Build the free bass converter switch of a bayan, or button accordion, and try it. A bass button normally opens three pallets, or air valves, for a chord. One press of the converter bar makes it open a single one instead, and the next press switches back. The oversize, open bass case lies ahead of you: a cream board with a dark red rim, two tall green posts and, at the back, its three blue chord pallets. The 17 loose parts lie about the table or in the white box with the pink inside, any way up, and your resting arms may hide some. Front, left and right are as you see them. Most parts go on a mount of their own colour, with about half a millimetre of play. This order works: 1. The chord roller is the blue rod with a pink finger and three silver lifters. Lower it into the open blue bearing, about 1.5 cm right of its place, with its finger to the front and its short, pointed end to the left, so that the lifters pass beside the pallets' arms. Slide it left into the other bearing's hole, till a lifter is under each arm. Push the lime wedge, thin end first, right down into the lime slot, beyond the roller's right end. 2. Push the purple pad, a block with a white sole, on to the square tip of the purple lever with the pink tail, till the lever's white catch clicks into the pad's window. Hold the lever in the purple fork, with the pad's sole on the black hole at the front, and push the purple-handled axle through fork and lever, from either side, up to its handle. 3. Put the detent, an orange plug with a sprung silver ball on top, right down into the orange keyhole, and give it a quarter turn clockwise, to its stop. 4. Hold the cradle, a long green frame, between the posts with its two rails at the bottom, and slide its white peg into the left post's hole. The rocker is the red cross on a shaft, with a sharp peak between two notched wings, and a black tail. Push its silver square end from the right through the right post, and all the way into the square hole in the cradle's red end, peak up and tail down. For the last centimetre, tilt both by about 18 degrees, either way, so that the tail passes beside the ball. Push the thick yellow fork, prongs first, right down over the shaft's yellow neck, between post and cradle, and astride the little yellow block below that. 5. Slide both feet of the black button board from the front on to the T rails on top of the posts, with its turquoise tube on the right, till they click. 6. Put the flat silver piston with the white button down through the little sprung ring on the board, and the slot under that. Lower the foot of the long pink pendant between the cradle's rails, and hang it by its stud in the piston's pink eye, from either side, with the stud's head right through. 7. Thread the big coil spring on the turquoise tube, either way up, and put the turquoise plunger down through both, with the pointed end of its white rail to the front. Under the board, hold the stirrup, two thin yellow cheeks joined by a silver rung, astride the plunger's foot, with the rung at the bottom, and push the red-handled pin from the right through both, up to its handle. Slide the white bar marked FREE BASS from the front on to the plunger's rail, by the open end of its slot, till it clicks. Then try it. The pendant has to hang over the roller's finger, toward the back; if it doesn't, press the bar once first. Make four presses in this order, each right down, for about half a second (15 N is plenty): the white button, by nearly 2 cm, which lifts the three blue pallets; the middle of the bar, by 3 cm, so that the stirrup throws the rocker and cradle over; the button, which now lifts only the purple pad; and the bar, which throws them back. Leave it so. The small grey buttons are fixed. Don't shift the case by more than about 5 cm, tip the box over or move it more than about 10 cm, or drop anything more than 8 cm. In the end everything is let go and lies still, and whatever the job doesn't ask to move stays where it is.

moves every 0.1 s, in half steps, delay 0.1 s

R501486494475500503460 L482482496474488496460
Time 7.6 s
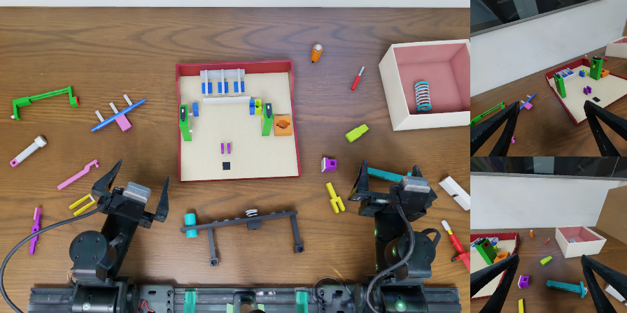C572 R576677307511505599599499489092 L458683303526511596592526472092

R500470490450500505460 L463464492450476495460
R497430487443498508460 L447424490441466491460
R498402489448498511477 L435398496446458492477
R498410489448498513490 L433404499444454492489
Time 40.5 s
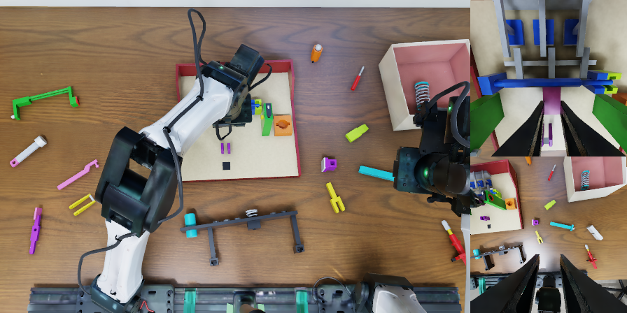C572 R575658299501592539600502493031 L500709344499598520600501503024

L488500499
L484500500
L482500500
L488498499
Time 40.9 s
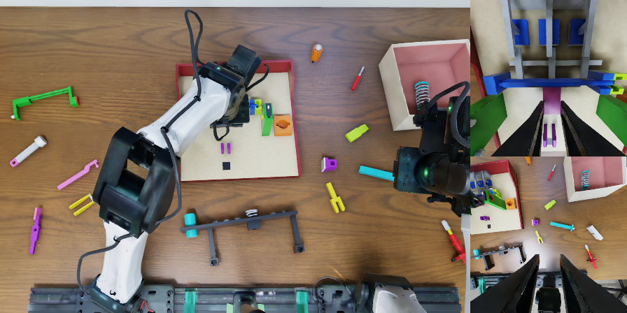C572 R575658299501592539600502493031 L498710344498598520600501504024

L496498499
hold
hold
hold
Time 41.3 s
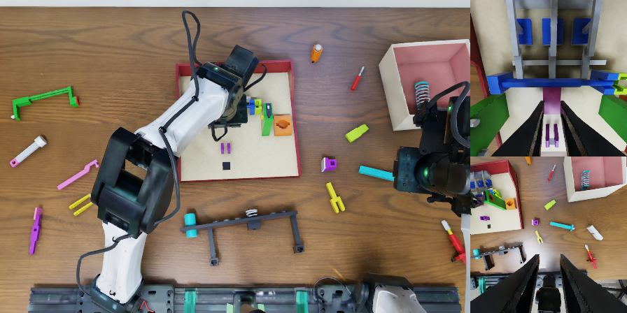C572 R575658299501592539600502493031 L497710344498598520600501504024

hold
hold
hold
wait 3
L498498502500500500514
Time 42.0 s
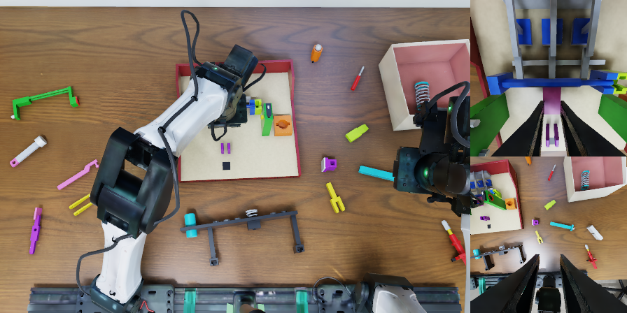C572 R575658299501592539600502493031 L497709344498598520600501504024

L498498502500500500511
hold
L508500500
L508500500
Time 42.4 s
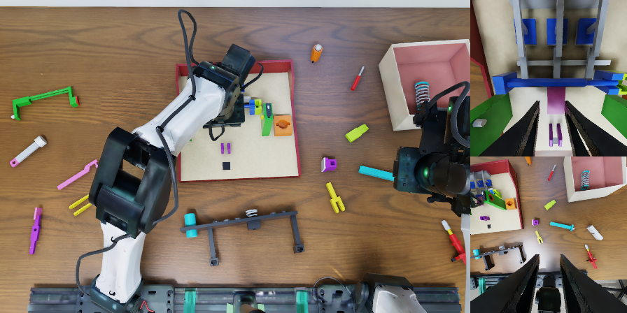C572 R575658299501592539600502493031 L496709344498598519600502504036

L506500499
L510484494
L512468490500502500500
L513440488
L514416485
L525390481508510493500
L553372491518518484500
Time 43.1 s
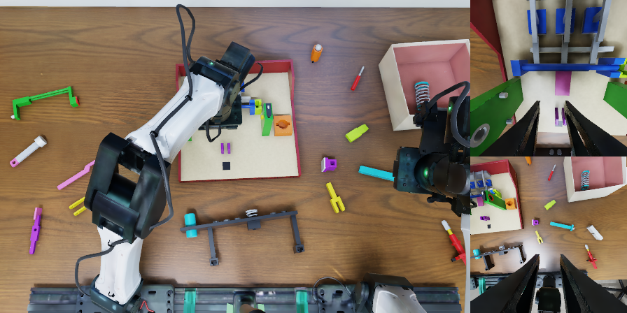C572 R575658299501592539600502493031 L493702340493599516600506504035

L570364479519530480500
L587364468519542478500
L618386465524558475500
L643408464527570471500
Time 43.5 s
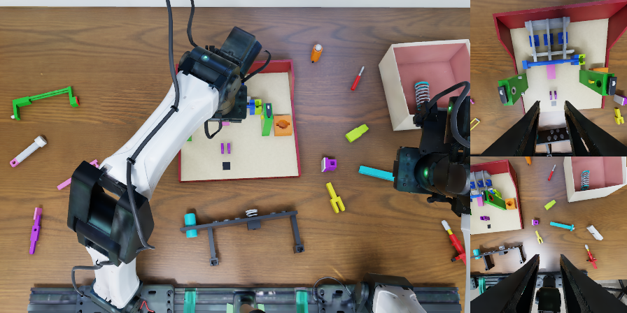C572 R575658299501592539600502493031 L497682336500596526600502493035

L669448466529580472500
L679478468528584474500
L670514462523580479500
L661540456520576484500
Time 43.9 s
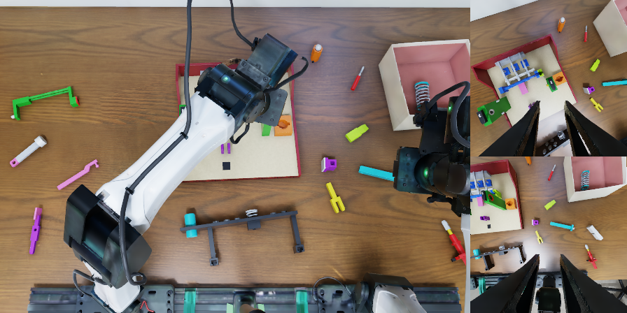C572 R575658299501592539600502493031 L519672334524587543591495458035

L655564458517570487500
L652584460514566491500
L641616466507558495500
L628638467504550499500
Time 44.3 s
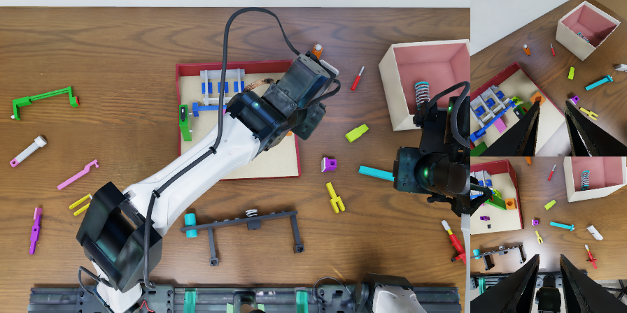C572 R575658299501592539600502493031 L539676333545575549574499433035

L612646465500544500500
L604646464500540500500
L594638463498536500500
L586634462496534499500
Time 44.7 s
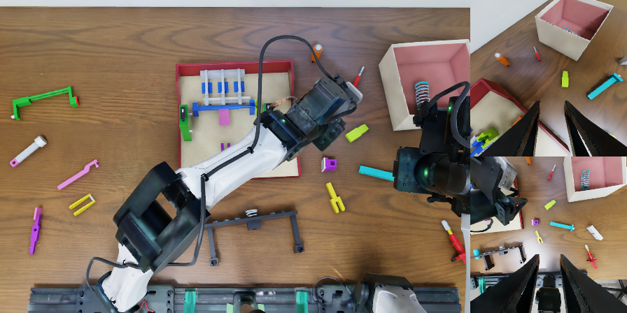C572 R575658299501592539600502493031 L553693334553570547564504423035

L581622469494528501500
L579610477492524500500
L568572478492520498500
L561530477495518493500
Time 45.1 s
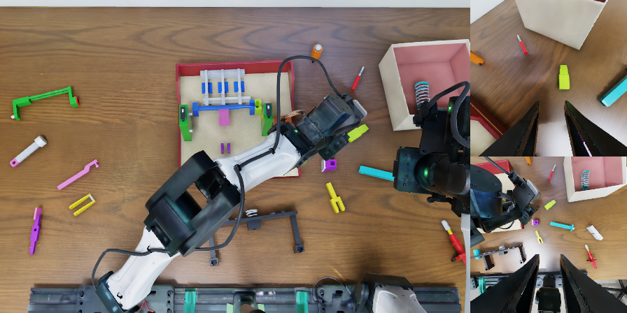C572 R575658299501592539600502493031 L559711335553572544559506419035

L555502473496516489500
L553502473496516489500
L549506472496516491500
L547508472496516491500
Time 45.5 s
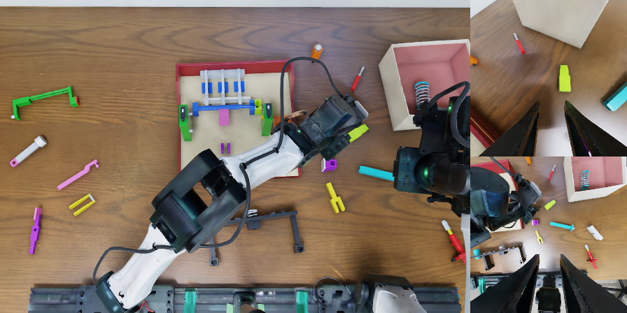C572 R575658299501592539600502493031 L561712335554572544558506419035

L539512472495514493500
L521516478495510497500
L508512490496506499500
hold
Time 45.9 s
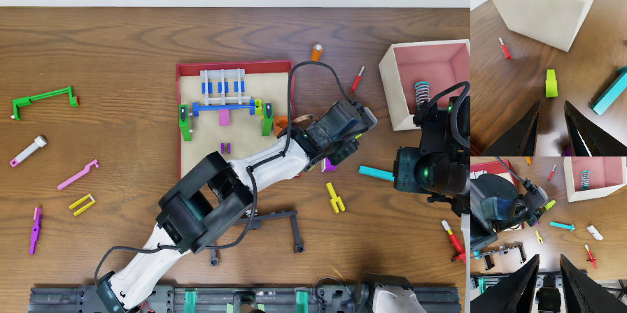C572 R575658299501592539600502493031 L566713332559571539553502415035

L502496502
L499498504
L499500504
L497500503
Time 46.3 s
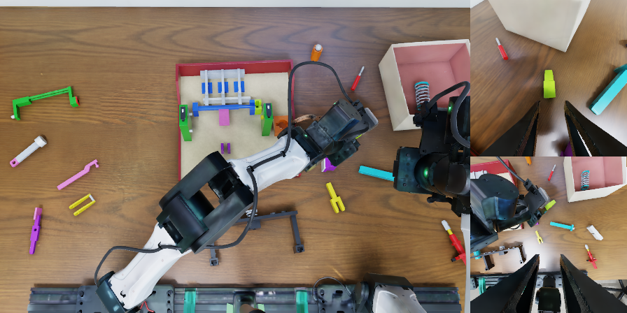C572 R575658299501592539600502493031 L566713331560571538552502415035

L497500503
L497502503
L497502503
hold
L497502503
L508512510500496500500
L517522516
L519528516500494502500
L515528514500494502500
L514520511500494502500
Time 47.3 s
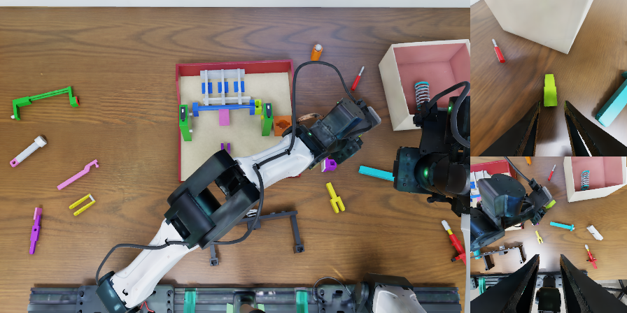C572 R575658299501592539600502493031 L569716334560570538552502415035

L510514508500494500500
L509512504498494502500
L507514504498494502500
L510514502
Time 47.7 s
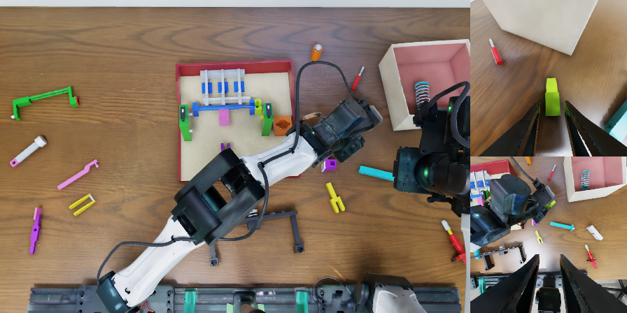C572 R575658299501592539600502493031 L571718336560570539553502415035

L508516502
L508514500
L505512497
L501506494
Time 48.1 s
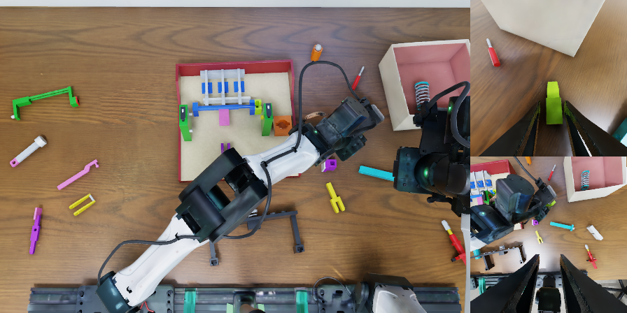C572 R575658299501592539600502493031 L573720337560570539553502415035

L499504494
L499504494
L499504494
L501504494
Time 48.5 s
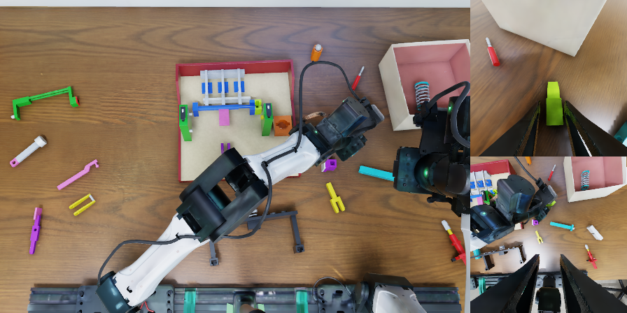C572 R575658299501592539600502493031 L573720337559570540554502416035

L501502496
hold
hold
hold
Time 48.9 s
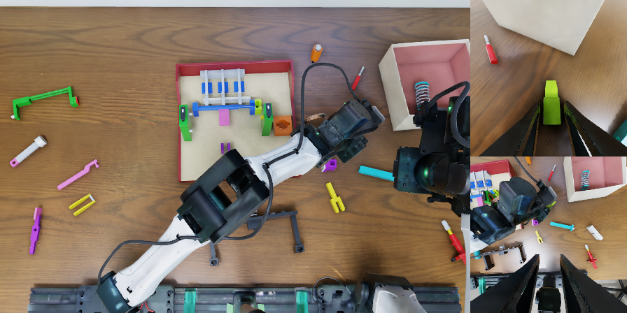C572 R575658299501592539600502493031 L573721336558571540555502416035

L500500500500500500464
L500500500500500500464
L500500500500500500479
L500500500500500500479
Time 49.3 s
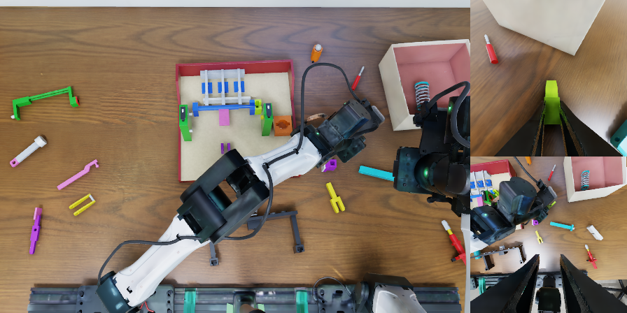C572 R575658299501592539600502493031 L573721336558571540555502416021

L500500500500502500479
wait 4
R472496506497492524500 L500476500
R444490510491486549500 L500452500
R423488522488482571500 L502432509501504496490
R411484533494480583500 L508412520502508492490
R412498538495484589500 L518406529503518484490
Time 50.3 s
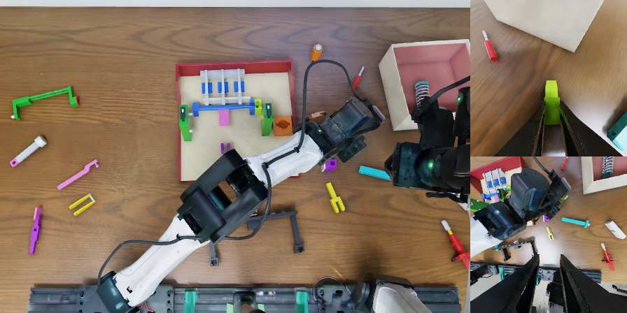C572 R569659300480593531597523494031 L572720335556574537554501416021

R416510539496488591500 L525408534502528480490
R423536532494494593500 L506426530500532484490
R432556528491498594500 L493446521499532487490
R438556521490504590500 L480468506498532491490
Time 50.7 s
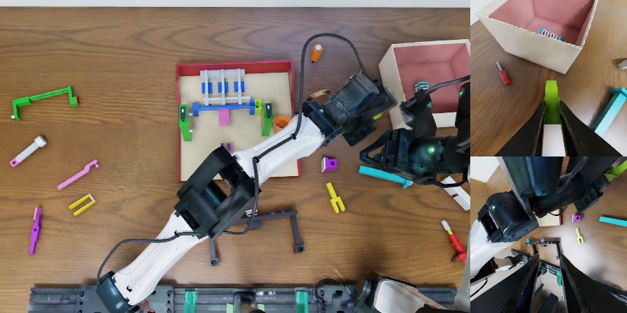C572 R559666306442578525579561492031 L575706340565569531545498411021

R445548518494508585500 L476468497498532491490
R448524513499504559500 L469458493498530491490
R453508510504502538500 L463444492500528492490
R461496508503500521500 L457430489502526490490
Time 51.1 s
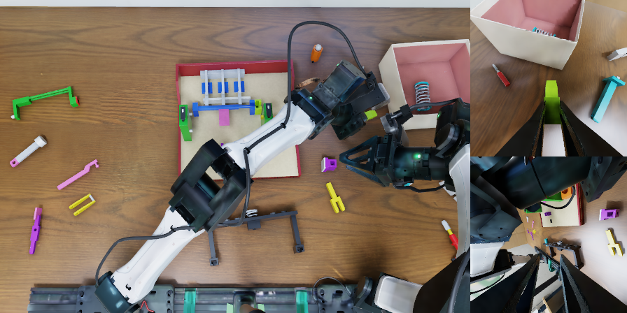C572 R552677308420555525554583487031 L571705340569569520534494406021

R466494499498500516500 L452416485503526488490
R476492497497500512500 L449408481503526486490
R482490496498500510500 L446412478503526486490
R487490495500500508500 L441420472503526486490
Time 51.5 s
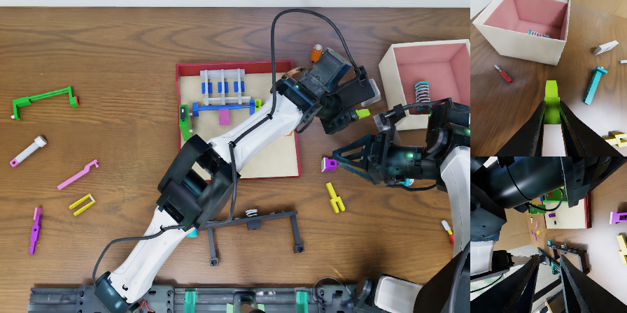C572 R549678309418551526550586486031 L564699339572568512524492403021

R487492495502498509500 L439426468503526486490
R487492495502498509500 L438428464503524486490
R487492495503498507500 L439426462503524486490
R488492497 L434424457503524484490
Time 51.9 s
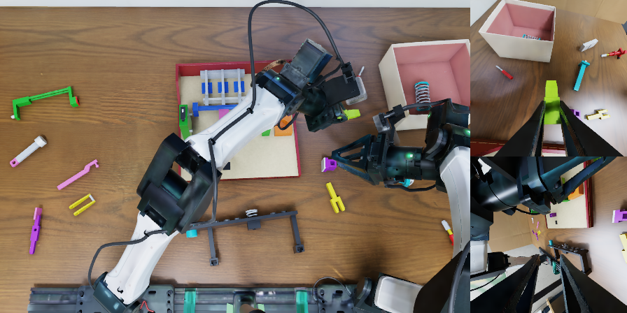C572 R548677309417550525548587486031 L555692336575566504514491401021

R494494499 L432424454504524482490
L420422443504524482490
L414420434502526480490
L417422430503526478490
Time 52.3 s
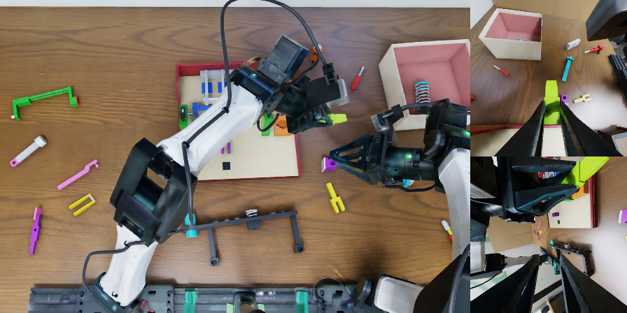C572 R547676309416548526547588487031 L544685330578563497505489401021

L423426432506526475490
L431438431505524477490
L436448430503522476490
L437452431503520476490
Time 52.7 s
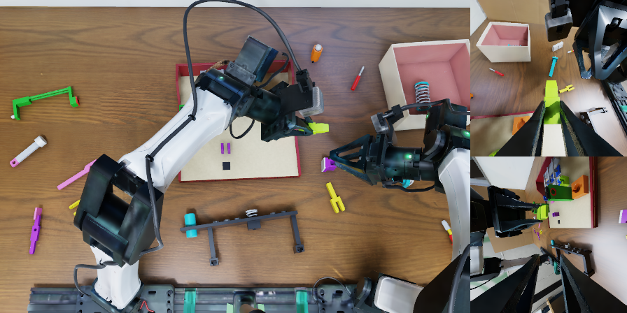C572 R547676309416548526546588487031 L533677322582557490494490401021

L437454431503518476490
L433452422505518470490
L429452413505520466490
L440468411510522457490
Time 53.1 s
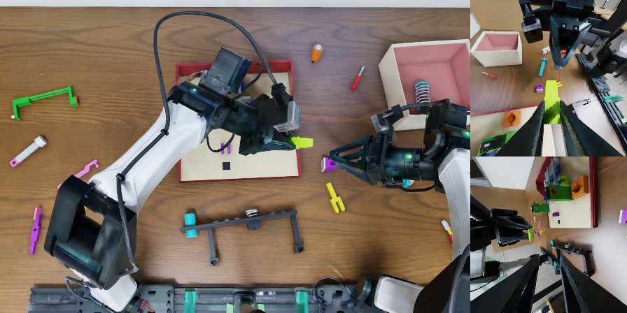C572 R547676309416548526546588487031 L523673313585549484487491401021

L455484414514524448490
L495508448507520459490
L527522479497516475490
L541526499491510486490
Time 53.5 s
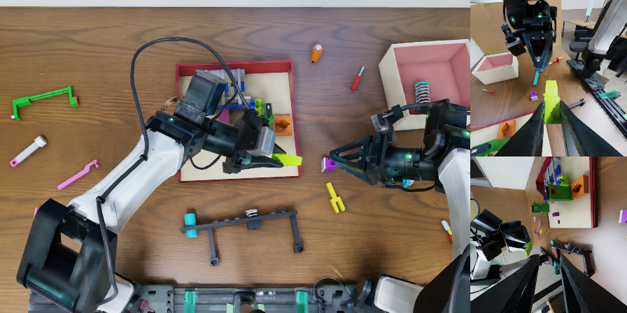C572 R547676309416548526546588487031 L519673306593533481478506403021

L543540499485508495490
L539532500484504497490
L536526502486504497490
L536520504488502497490
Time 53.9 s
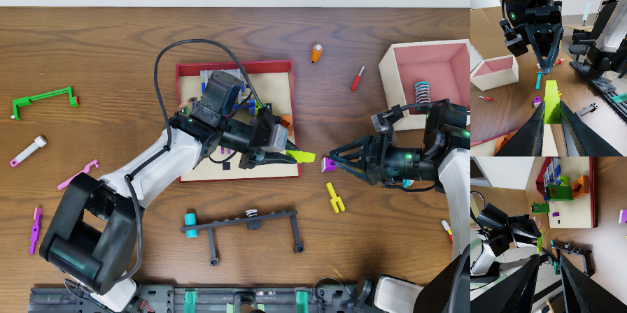C572 R547676309416548526546588487031 L527680309593529478476505403021

L538518506492502498490
L524506503494502499490
L512500501
L504492499
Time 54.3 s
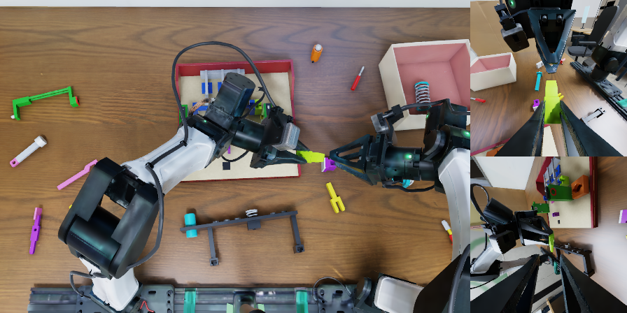C572 R547676309416548526546588487031 L532684311593528476475501403021

L503492497
L501492496
L501492496
L501494496
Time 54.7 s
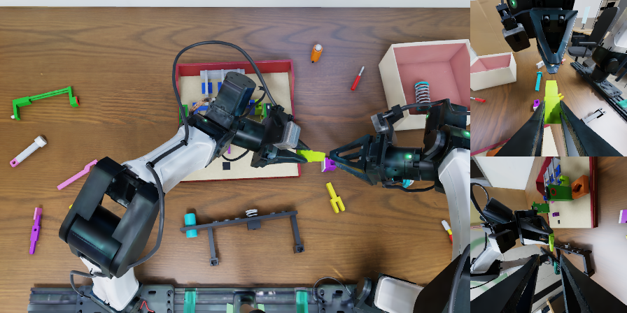C572 R547676309416548526546588487031 L532684311593528476475501403021

L501494496
L501494494
L499496496
L499496496
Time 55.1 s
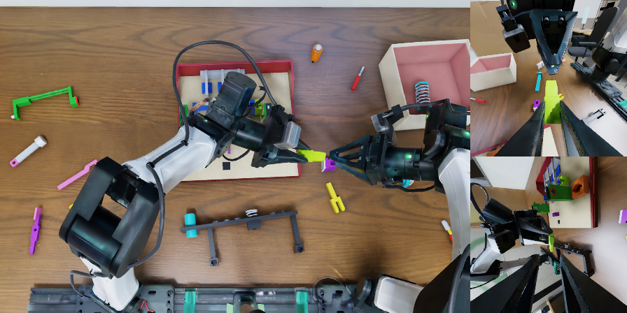C572 R547676309416548526547588487031 L532683311593527476475501403021

L499496496
L499496496
L499496496
L499498496
L498498498
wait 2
R489508506500500502500
R481514510501500504500
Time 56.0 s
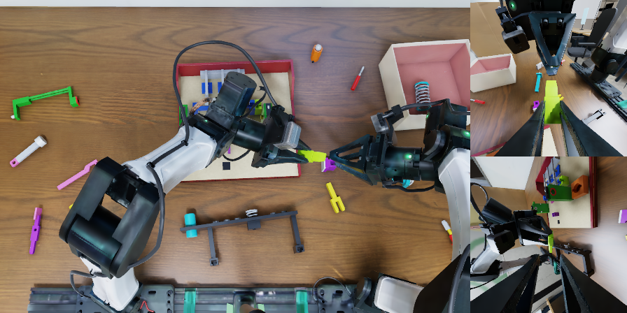C572 R547677309416548526547588488031 L532683311593527476474501403021

R477516509
R476510505494502507500
R479506503494504507500
R479504503494504507500
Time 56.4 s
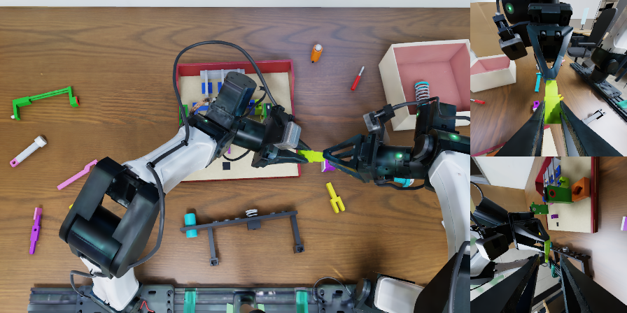C572 R545680311416548526547588490031 L532683311593527476474501403021

R484498500494504507500
R482494500495502505500
R481494502499502506500
R481494502
